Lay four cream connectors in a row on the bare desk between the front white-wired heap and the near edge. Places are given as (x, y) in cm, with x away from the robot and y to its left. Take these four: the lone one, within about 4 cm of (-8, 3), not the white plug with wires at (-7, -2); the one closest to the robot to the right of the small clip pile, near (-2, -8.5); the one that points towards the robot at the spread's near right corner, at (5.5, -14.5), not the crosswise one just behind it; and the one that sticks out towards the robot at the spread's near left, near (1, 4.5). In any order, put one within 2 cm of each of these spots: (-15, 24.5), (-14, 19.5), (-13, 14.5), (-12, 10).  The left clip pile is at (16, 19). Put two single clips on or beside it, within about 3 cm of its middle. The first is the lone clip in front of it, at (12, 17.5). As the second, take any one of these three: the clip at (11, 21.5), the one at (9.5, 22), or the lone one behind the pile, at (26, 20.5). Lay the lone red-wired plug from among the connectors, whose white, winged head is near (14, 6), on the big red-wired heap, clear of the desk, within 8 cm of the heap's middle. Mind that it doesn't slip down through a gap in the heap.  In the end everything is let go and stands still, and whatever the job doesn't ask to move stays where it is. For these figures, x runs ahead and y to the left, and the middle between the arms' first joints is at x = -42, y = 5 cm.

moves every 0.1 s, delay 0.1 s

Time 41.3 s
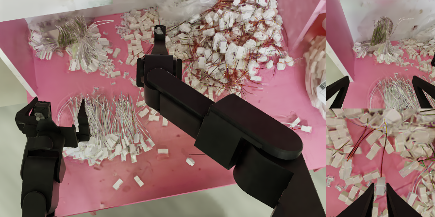C571 R500762358500596529600501498019e551691297 L446735334505534594600500495099e430735214

R501484507
R501475508
R500469506
R501462506
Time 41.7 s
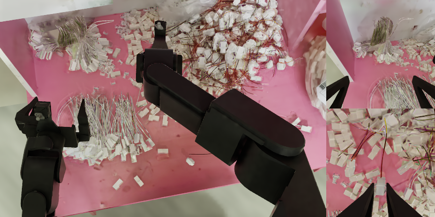C571 R500757359500596527600501497019e552688298 L446735334505534594600500495099e430735214

R503457505
R516457508503499500500
R529459510503500500500
R540475511
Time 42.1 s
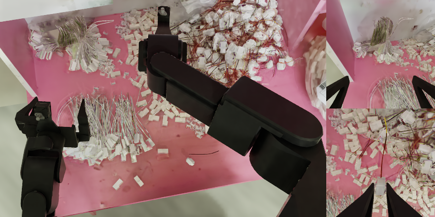C571 R503743360499596527600502497019e558682301 L446735334505534594600500495099e430735214

R540487511
R532494507
R531494506
R533494507e526502492
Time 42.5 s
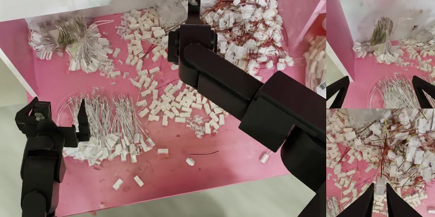C571 R519740363501596528600500496019e571679300 L446735334505534594600500495099e430735214

R534494508e525502492
R535497508
R535505503
R534505503
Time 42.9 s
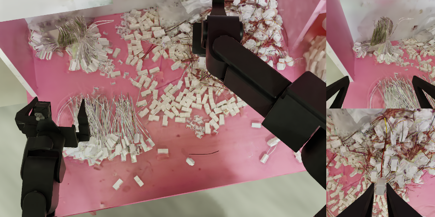C571 R531737367500596529600501497019e579678297 L446735334505534594600500495099e430735214

R523503502
R517507502500502500500
R514511502
R517514501
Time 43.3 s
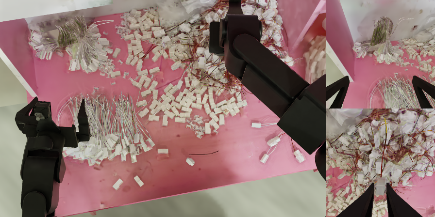C571 R539738368500595530600501497019e585678295 L446735334505534594600500495099e430735214

R520513501
R517509501
R509508500
R503509500
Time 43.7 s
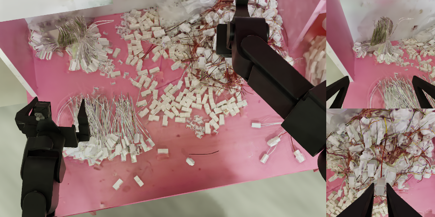C571 R543741368500595530600501496019e586679294 L446735334505534594600500495099e430735214

R500510499
R499510499
R497509499
R496508499
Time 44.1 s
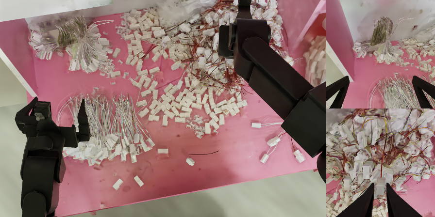C571 R544743368501595530600500495019e586680294 L446735334505534594600500495099e430735214

R497507499
R499505499
R499504499
R498504499
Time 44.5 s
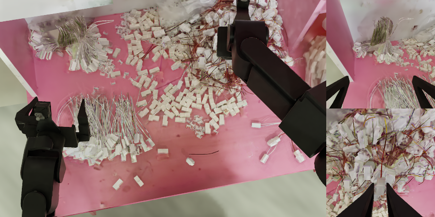C571 R544745368501595530600500495019e585680294 L446735334505534594600500495099e430735214

R498504499
R498503499
R499502499
R499502499
hold
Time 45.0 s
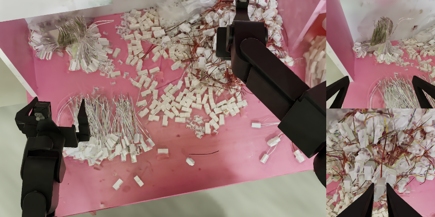C571 R543745368501596529600500495019e585681294 L446735334505534594600500495099e430735214

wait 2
R500500500500500500514 L504500499496506504460
R501500500500500500511 L509501497492513507460
R500495502500500500506 L511496497493516510460
R500490505 L513492498495516510460
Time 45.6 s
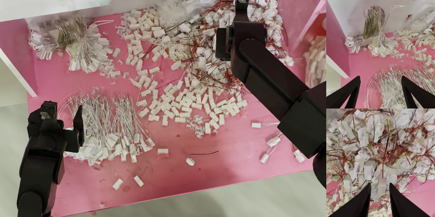C571 R543746368501596529600501495029e584681294 L449738331513544589599504484056e426734215

R500488506 L523490497495516508475
R500489505 L526492496494516509491
R500485505 L528493495494517509500
R501482505 L527493495494516509500
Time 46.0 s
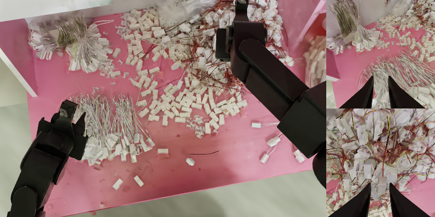C571 R543746367501596527600500495029e584681294 L457739328526557578591513461022e418732220

R502481503503499500500 L526493495494516509500
R502482500504499500500 L527493495494517508500
R504484497503499500500 L526494495494516509500
R508486496 L525495495494516509500
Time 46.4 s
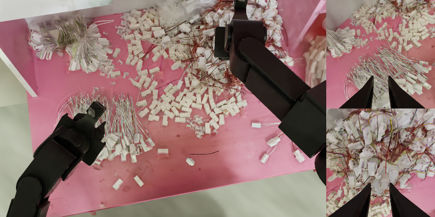C571 R542743367500596528600501495029e586680294 L468740323534569564578517440022e414730228

R508488495503499499500 L527496494494517508500
R508490494503498499500 L524498495494516510500
R507491493503498500500 L523499495493515510500
R508493492 L525501495492515509500
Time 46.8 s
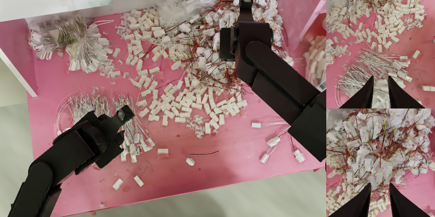C571 R545739365500595531600501495029e589679292 L479739319537580547559519422022e414728239

R507496490 L527501495492516508500
R507496490 L529502495492516508500e500485543
R507495491502498500500 L531504495492516508500e500481546
R508495491503498500500 L526507494492517510500
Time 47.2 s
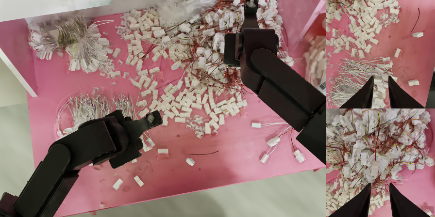C571 R547739361500595531600501496029e593679289 L490740314536589528538514408022e415724253

R508495491 L516515496491515511500
R507496490 L518520496491515509500e505479539
R506495491 L517520499491515508500e504474542
R507495491502499499500 L504520503493516511500
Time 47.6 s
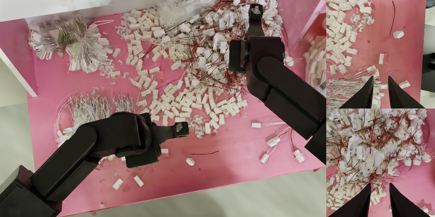C571 R549739358500595533600501497029e597680287 L498746310529595509514505401022e418718267

R506495494 L496514506495508508500
R505496494 L501511504497501504500e498484518
R506497492502499500500 L509508502e498484518
R508497490e512504488 L503507504502502502500
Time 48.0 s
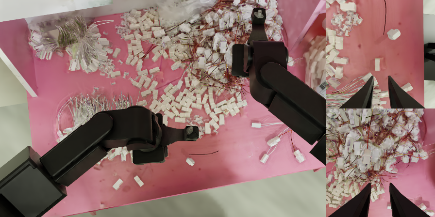C571 R550739356500594534600501497029e599680285 L501752310523597500504499400022e419712276

R509497490 L497508505
R504496493501499501500 L495507504e494486512
R504495494 L496505503e493482515
R505495494502499500500 L492503505501500503500
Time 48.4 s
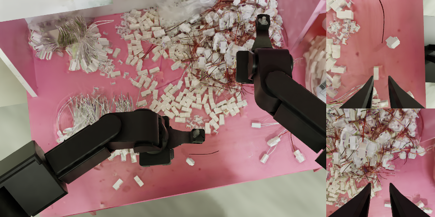C571 R552739353500594535600501498029e602682282 L503754309523597500503499400022e419709279

R506496493 L495502506
R506496493 L497504502e496487511
R506495493502499500500 L497504503e496484513
R505495495 L492501506501501503500
